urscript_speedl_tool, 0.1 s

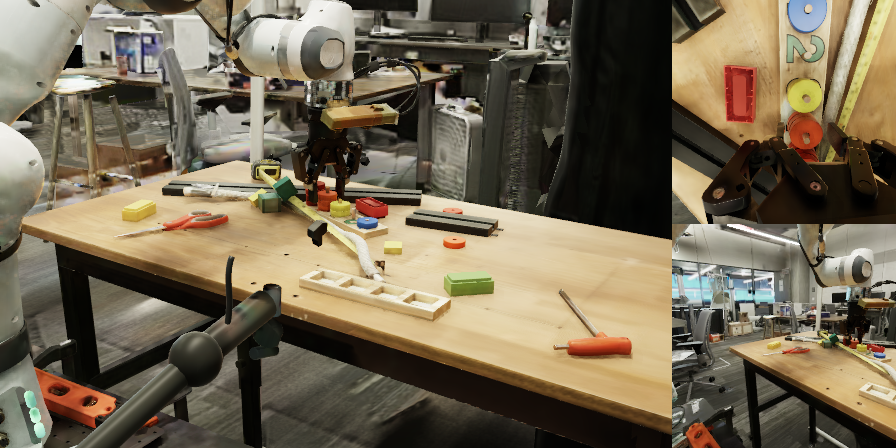R -15 398 1419, -1 100 0, -83 -1 -56, 51. Camera 437, 0 30 95, 100 0 0

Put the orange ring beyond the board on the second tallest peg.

speedl(in_tool([0.000, 0.000, 0.000, 0.00, 0.00, 0.00]), a=5)
rq_move(99)
